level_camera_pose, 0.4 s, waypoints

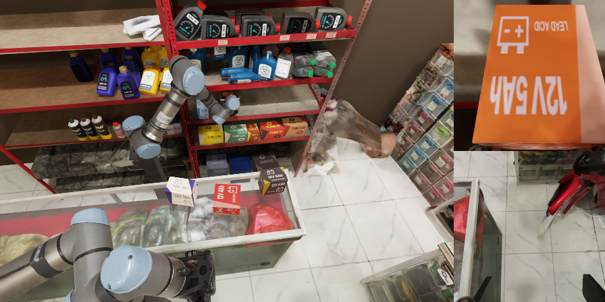R -40 729 106, 46 89 3, 9 -1 -100, 88. L 11 1110 1341, -10 54 84, -99 0 -12, 75. Camera 1141, 0 79 61, 100 0 0
R490682277546589503509499400088 L503777585490554584401500488075

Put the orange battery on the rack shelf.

L502786587491557582401500488040
